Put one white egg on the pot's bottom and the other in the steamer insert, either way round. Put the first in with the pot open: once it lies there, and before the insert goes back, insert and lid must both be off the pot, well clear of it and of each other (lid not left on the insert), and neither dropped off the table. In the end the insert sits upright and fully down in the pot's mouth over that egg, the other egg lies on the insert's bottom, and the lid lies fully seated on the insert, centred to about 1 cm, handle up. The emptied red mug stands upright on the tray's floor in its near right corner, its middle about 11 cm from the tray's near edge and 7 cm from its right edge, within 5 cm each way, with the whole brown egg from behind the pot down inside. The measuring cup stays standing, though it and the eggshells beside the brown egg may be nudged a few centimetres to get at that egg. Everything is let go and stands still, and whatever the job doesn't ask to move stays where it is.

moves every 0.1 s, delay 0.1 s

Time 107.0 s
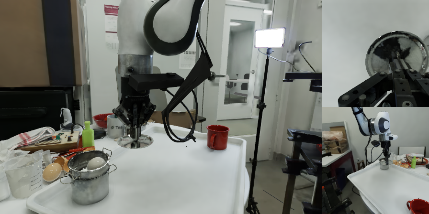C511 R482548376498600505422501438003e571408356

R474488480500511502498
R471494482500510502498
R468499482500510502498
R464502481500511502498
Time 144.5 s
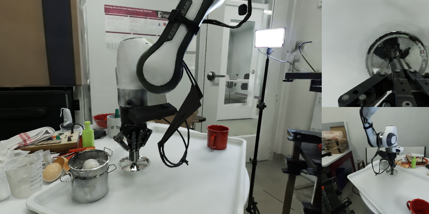C511 R480569387499600502424501435003e564424364

R490424468501513502498
R487440463500513502498
R484456462500512501498
R485471466500510501498
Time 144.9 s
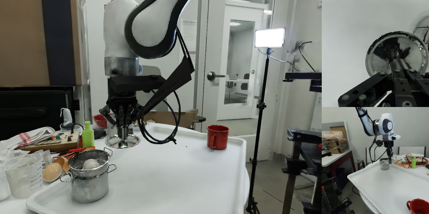C511 R473549379497600505417501444003e567414356

R481484467500510501498
R478491471501509501498
R477495473501509501498
R481498480500507501498
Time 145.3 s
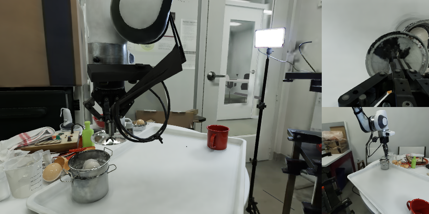C511 R467544369497600508412501452003e566412350

R482503484499506501498
R484506488499505501498
R485507490499505501498
R487507490499504501498
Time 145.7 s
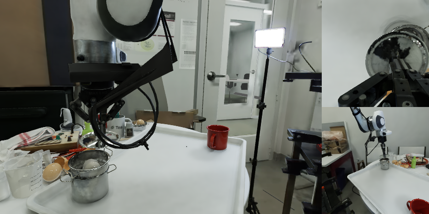C511 R463544364497600509410501457003e563414347

R488506491499503501498
R491504493
R492504494499502501498
R493505495
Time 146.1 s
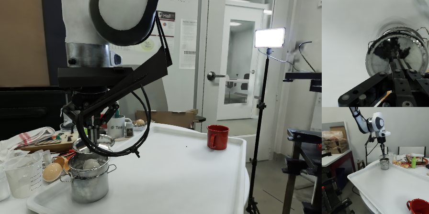C511 R460545362496599510409500459003e561416345

R493507495499503501498
R494507495
R495506496
R496503497
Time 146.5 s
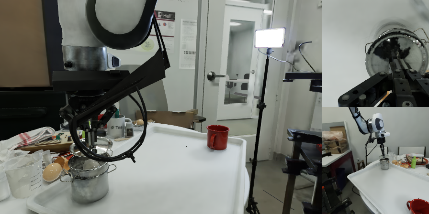C511 R459547360496599510408500461003e560417345

R496501498
R497500499
R497500499
R498501498
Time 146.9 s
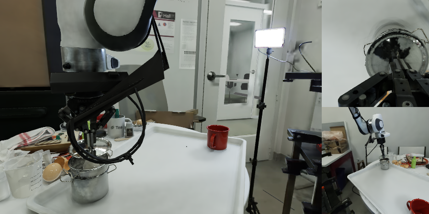C511 R458547360496599510408500461003e560418344

R498501498
R499501498
hold
hold
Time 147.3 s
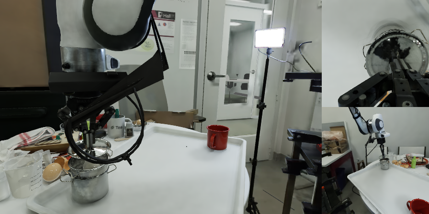C511 R458548360496599509407500462003e559418344

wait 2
R499505501
R499510501498499500498
R500510501
R499512501
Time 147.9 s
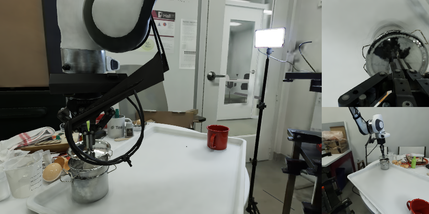C511 R458549360496600509407499462003e559419344

R498511502
R498511502
R498510502
R499507502
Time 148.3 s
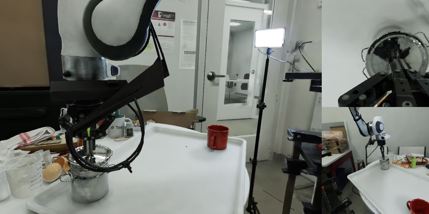C511 R458552360496600508408499462003e558421345

R499507502
R499508502
R499507502
R499505502
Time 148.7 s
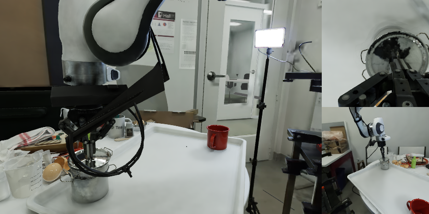C511 R458554360496600508407499462003e557422345

R499502502
R499501501
hold
hold
R500501501499499501528
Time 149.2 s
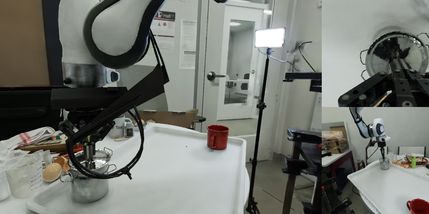C511 R458555360496600508408499462003e557423345

R500501501499499501528
R500501500499500500525
R501500498499500500516
R500499497499500500506
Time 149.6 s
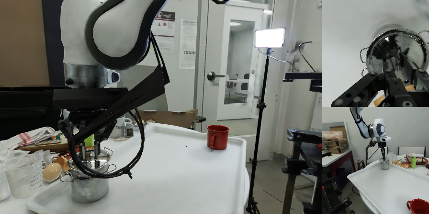C511 R458556361495600508408499461027e557423346

R500498497
R500499498
hold
hold
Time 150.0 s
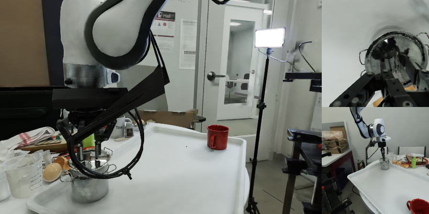C511 R457556360495600507408498461030e557423346

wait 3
R501490500
R501482500
R498475504
R497470508500501501500
R490474518500502502471
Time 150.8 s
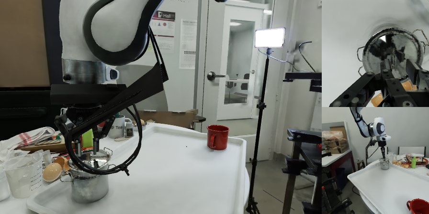C511 R456553361493600507408497461030e558422346

R484481527500502503471
R486489525500502503474
R481496528500503503484
R476503529500503504494
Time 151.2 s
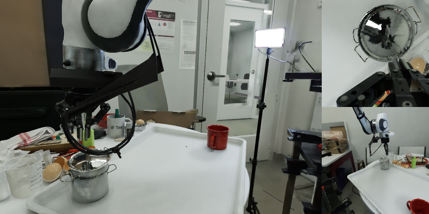C511 R451546368489599507407493463004e559422348

R471507531499503506500
R469519532499503507500
R470526529500503508500
R472530524500503508500
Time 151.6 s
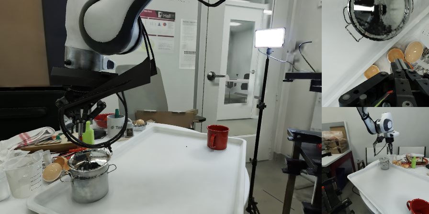C511 R445547377484598507407487466000e557427352

R477531517500502507500
R481528511500502505500
R485523507500501504500
R487519505500501504500
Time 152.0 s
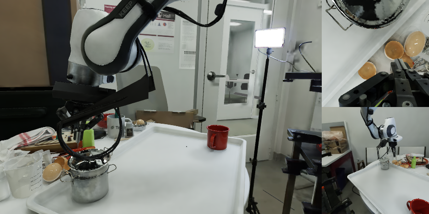C511 R440555383479597507407482468000e555435355

R489515504501501503500
R491511503
R492510503501500502500
R493510503
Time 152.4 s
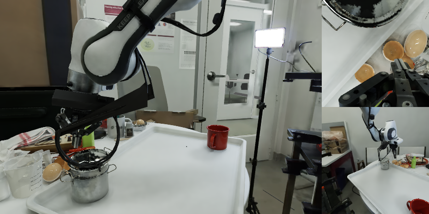C511 R438559384476597507407480469000e554440355

R493511504501500503500
R494512504
R495510503
R496507502
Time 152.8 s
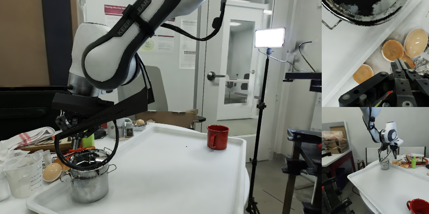C511 R437561385475596507407478470000e553442356

R496504501
R496502500
R497502500
R498502499
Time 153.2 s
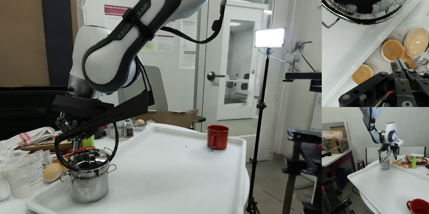C511 R437562385474596507408477469000e553443356

R499502499
hold
hold
hold
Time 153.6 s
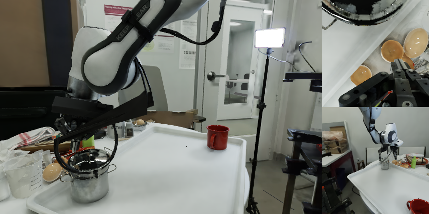C511 R436562385474596508408477469000e553444355

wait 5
R498506500
R495512501
R492521501
R490528502
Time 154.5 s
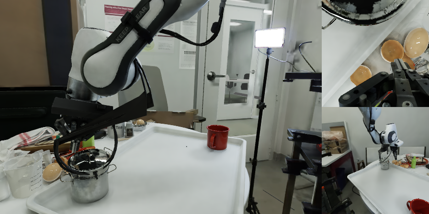C511 R436564385474596508408477469000e552445355

R489531502
R489532503
R490527503
R491523503
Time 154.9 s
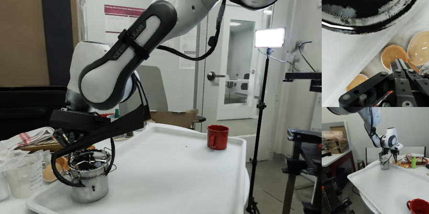C511 R434572385473596508408476470000e551454355

R494514503
R496507503
R501502507
R506500511
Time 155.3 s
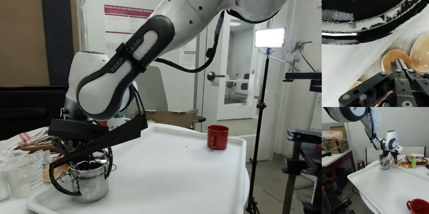C511 R432576386472596508408476469000e551460355

R510500515
R514500517
R515500517
R516500516
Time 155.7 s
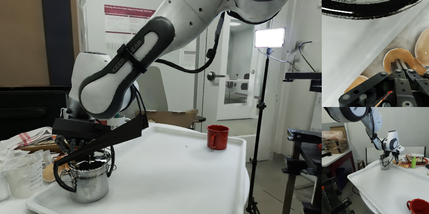C511 R433576390472596509408476469000e551461356

R513499509
R510498504
R509489498
R510480495
